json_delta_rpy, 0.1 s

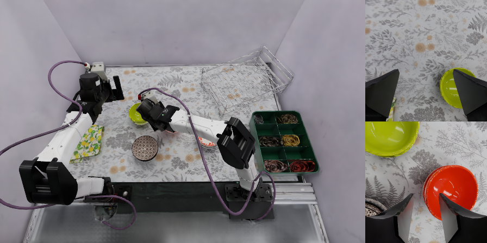R 307 79 115, 63 21 -75, 50 -85 18, 40. L 403 293 213, 87 5 -49, 8 -100 4, 86. Camera -127 -29 888, 48 1 -88, -1 -100 -1

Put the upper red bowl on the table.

{"right": {"position": {"x": 0.0, "y": 0.0, "z": -2.6}}}
